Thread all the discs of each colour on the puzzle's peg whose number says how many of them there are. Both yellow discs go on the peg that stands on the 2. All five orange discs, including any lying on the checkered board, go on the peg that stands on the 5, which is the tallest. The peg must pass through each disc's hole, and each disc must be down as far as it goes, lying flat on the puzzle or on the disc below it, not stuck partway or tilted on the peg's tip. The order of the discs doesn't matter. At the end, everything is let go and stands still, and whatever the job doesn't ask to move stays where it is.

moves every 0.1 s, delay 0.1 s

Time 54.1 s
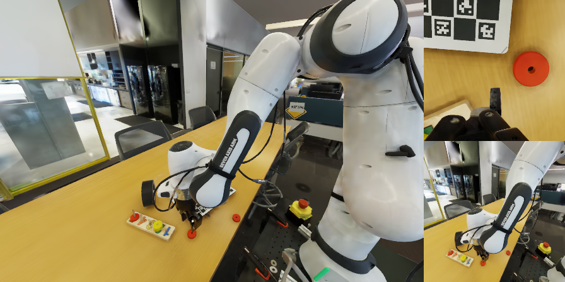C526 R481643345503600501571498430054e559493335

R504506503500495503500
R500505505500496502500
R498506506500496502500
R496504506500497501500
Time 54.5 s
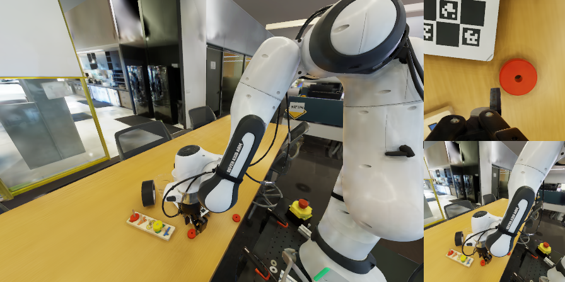C526 R485646343501600500574499432054e559493335

R495502506500497501500
R495500506
R494498506
R494498507
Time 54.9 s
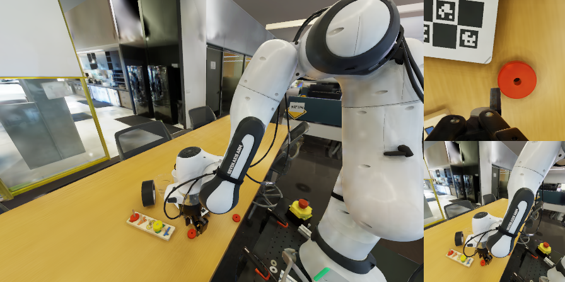C526 R486647343501600499574499433054e559493336

R494498507
R495498506
R496498505
R497499503
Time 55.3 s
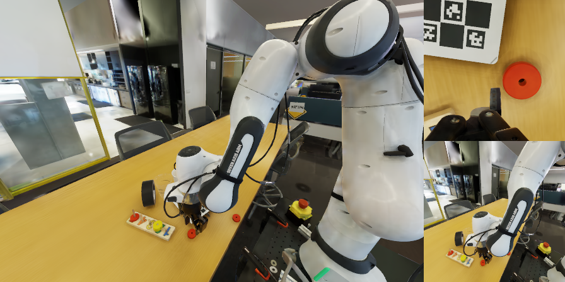C526 R485647344500600500575500434054e559493336

hold
hold
hold
hold
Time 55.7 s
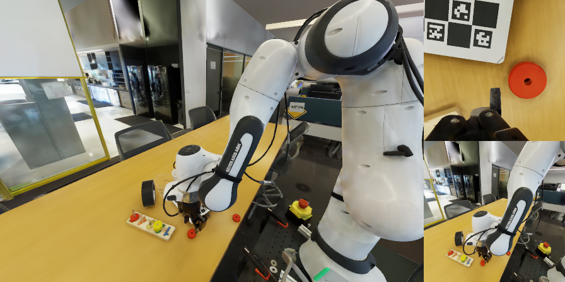C526 R484647345500600500576500435054e558494337

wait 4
R499508500
R498514500
R497519500
R496516500
R496515498
R496512497
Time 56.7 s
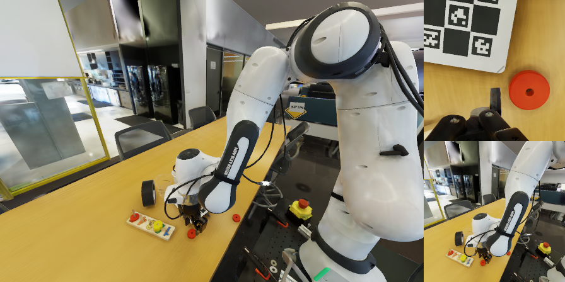C526 R485651346501600499576499436054e556496339

R497511497
R497511497
R498510497
R498511497
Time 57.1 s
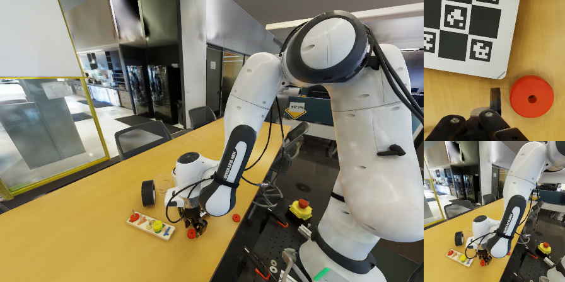C526 R485654346501600499577498436054e553498340

R498508498
R497505498
R496503498
R496501498
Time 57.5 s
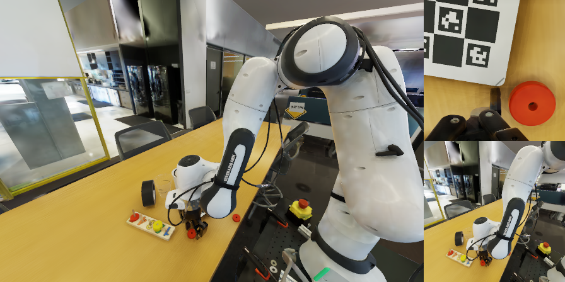C526 R485657346501600499577498436054e552499341

R497500497
R497500497
R498500497
hold
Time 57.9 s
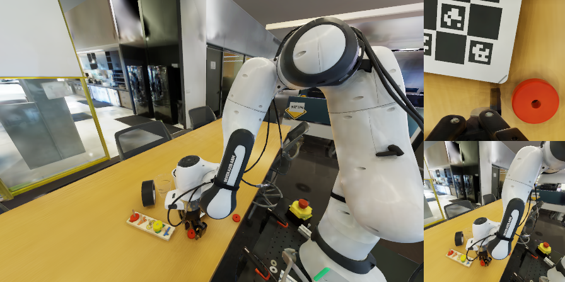C526 R484657345500600499576499435054e551499340

hold
hold
hold
hold
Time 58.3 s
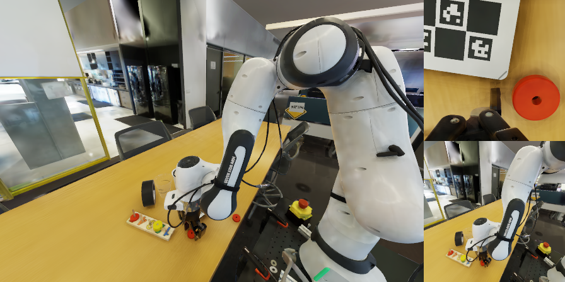C526 R484657345500600500575500434054e551500340

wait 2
R501500500500500500460
R501499500500500500460
R501499500500500500460
R501499500500500500460
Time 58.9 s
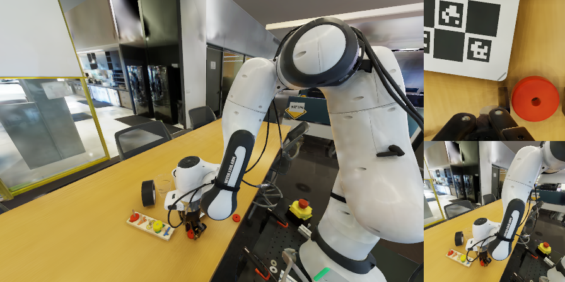C526 R484657345500600500575500434039e551500340

R501499500500500500464
R501499500500500500464
R501493500500500500464
R501487500
